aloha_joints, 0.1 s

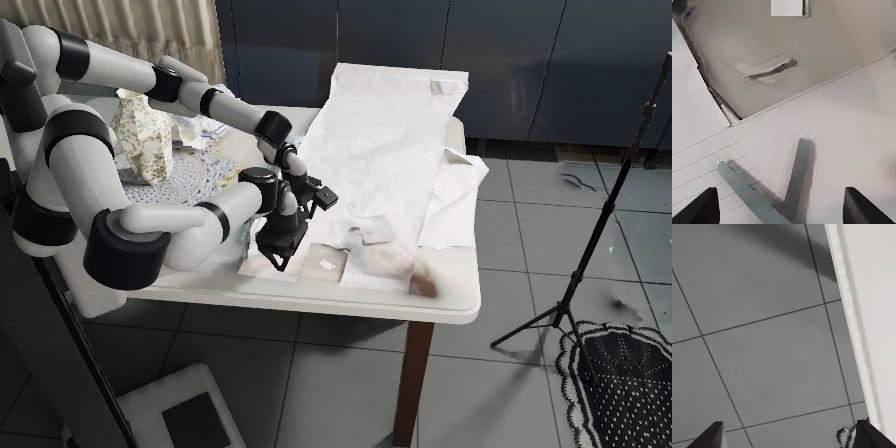R joints -58 85 -67 -134 -18 2 -70, 324 -219 175, 0 0 -100, 78 63 0, 44. L joints -55 10 -63 -87 25 76 -32, 444 -54 95, 3 -16 -99, -94 -33 2, 44. Camera 23 -939 985, 37 64 -68, 87 -50 0
[-0.952, 0.179, -1.102, -1.524, 0.435, 1.326, -0.560, 0.49, -1.020, 1.488, -1.172, -2.341, -0.315, 0.030, -1.230, 0.49]

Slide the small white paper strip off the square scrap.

[-0.955, 0.182, -1.100, -1.527, 0.435, 1.326, -0.559, 0.50, -1.021, 1.488, -1.173, -2.341, -0.315, 0.030, -1.230, 0.50]
